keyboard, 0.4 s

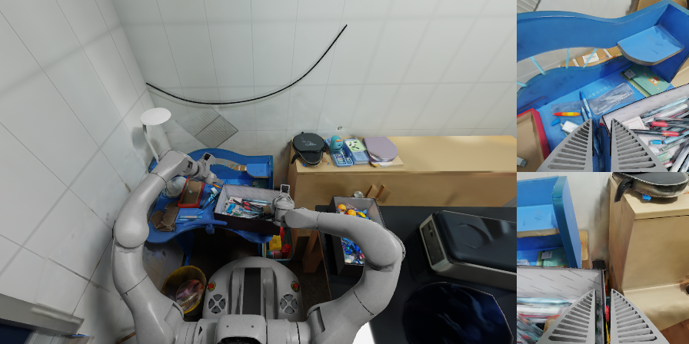R 111 929 675, 9 70 70, 99 1 -14, 19. L -227 866 752, 27 85 45, 86 0 -50, 26. Camera 1041, -1 73 69, 100 2 0

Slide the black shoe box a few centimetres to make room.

R> d1 x19 L> x1
